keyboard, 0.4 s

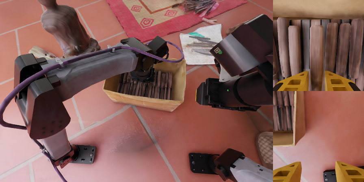R 208 318 125, 6 96 28, 99 -1 -16, 38. L 12 465 289, 3 95 31, 98 3 -18, 16. Camera 559, -4 90 43, 100 4 0

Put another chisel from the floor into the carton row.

L> x16
